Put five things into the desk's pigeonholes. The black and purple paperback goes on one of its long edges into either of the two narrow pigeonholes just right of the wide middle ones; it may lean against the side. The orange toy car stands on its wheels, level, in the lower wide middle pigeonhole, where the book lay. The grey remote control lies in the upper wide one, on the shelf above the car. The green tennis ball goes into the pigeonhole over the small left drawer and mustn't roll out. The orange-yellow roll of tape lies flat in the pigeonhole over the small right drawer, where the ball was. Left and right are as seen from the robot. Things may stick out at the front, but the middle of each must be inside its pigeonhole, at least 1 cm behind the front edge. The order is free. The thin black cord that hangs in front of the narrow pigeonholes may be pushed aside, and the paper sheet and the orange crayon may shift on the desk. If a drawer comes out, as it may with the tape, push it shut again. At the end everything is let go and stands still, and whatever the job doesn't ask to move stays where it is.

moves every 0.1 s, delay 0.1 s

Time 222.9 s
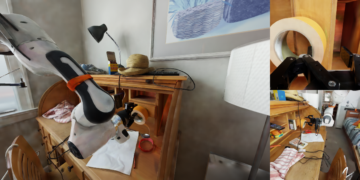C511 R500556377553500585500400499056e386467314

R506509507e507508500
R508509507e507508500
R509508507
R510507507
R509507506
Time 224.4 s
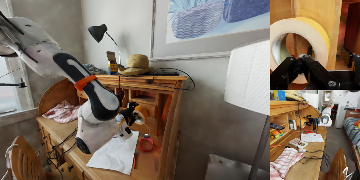C511 R502557381552500585500400500056e387469314

R501502499
hold
hold
R499498499
hold
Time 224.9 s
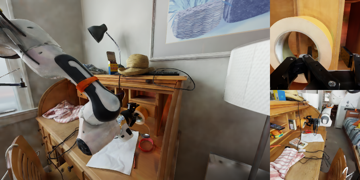C511 R503558381552500585501400500056e388470315

hold
R498499501
R498499501
R498499501
R498499501
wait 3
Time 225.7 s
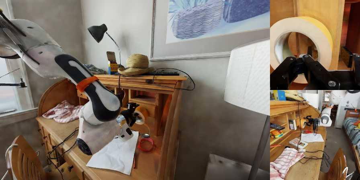C511 R503558382552501586501400500056e388470315

hold
hold
R499499499500501500460
R499499499500500500460
R499499499500500500460
R499499499500500500460
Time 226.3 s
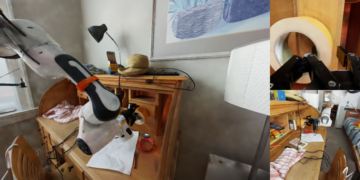C511 R503558382552501586501400500038e388470315

R499499499500500500468
R499500499499500500475
R498502499500500500477
R498502499500500500477
R498502499500500500477
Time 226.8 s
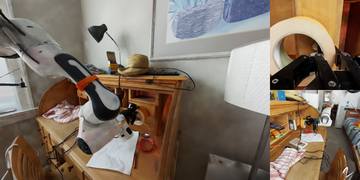C511 R503557381552501585501400500023e387470315

R498502499
R498502499
R499502500
R499502500
R499500500
R499498500
R499493500
R499487501
R499481501
R500476502
R502474502
R503474502
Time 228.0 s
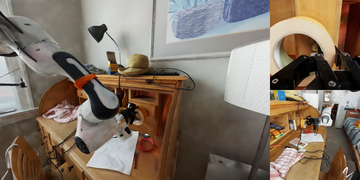C511 R502556381552502586501400501023e387468314

R504477501
R504481501
R504484501
R505485501
R505485502
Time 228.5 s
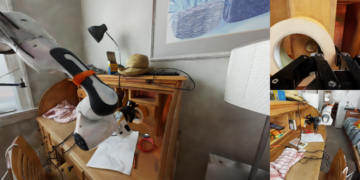C511 R502553381552502586501400501023e385466314

R505486502
R504490502
R503495502
R502500502
R502502501
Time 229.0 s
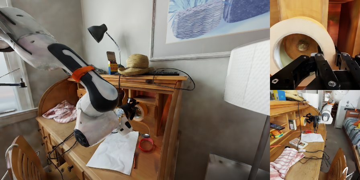C511 R502549381552500585501400500023e384465313

R502503501
R502503501
R502503501
R502503501
R502503501
R502503501
R502502501
R502502501
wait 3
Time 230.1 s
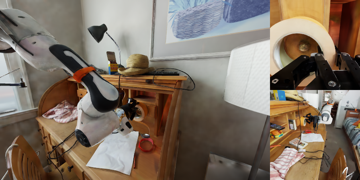C511 R503550382552501586501400501023e385465313

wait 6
R497499495
R494499491
R487500481
R479502471
R471511468500500500490
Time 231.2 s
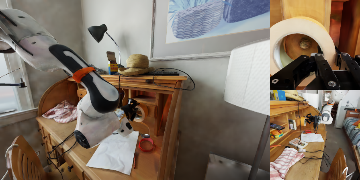C511 R503551379552501585501400501023e385465313

R465517467
R465518472
R464522477499500499490
R465525479
R465528480
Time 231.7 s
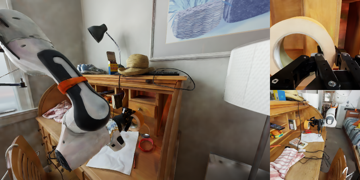C511 R495561369553504585504400502023e386465312

R471522484
R474525485
R477524486500500497490
R479524488
R482520489
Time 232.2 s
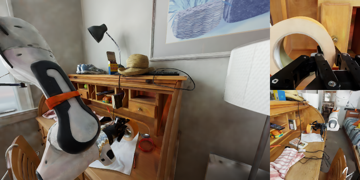C511 R487571364552505585504400504023e387467312

R485516491500500497490
R488513493
R490509495501501497490
R491507496501501497490e506502493
R492505496501501497490e505501492
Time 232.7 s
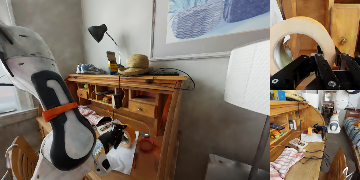C511 R484579361551507585505400505023e390471312

R493504496501501497490
R494505497501501497490
R494504498501500497490
R495503499501500497490
R496502500501500497490
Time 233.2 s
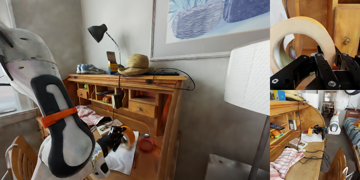C511 R483582360552507585505400505023e391472312

R496502500501500497490
R496501500501500497490
R496501500500500497490
R497501500500500497490
R497501500500500497490
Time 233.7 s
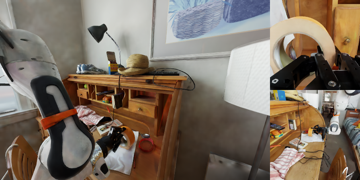C511 R483582360552506585505400504023e392472312

R497501500
R497501499
R498501499
R498501499
hold
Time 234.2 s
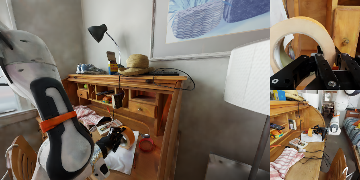C511 R482582360552504585502400504023e392473311

hold
hold
R499501499500501500524
R499501499500501500524
R499501499500501500524
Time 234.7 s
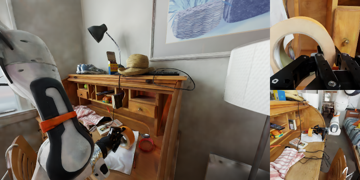C511 R482582360552504585502400504027e392473311

R499500499500501500516
R500499499500501500507
hold
R497498494
R492498487
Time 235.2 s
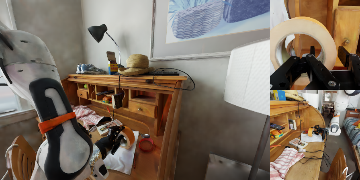C511 R482582360552505585502400504047e392473311

R485497475499500501500
R480496465
R480490467493499504540
R482484473489499507540
R487476485483498511538
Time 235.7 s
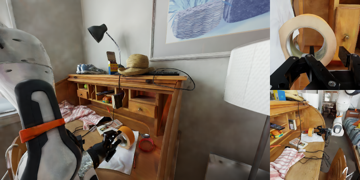C511 R478584351553507584503400506054e391470309

R490470495479498514528
R491467501477499516519
R491467503477499517509
R492471502476500517500
R493476500476500517500
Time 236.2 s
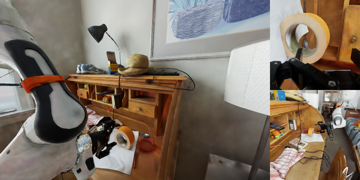C511 R476577349549537579518407532088e379455306

R498481499476501516500
R504483500476501515500
R509487502476501515500
R512489503475502514500
R515492505475503513500
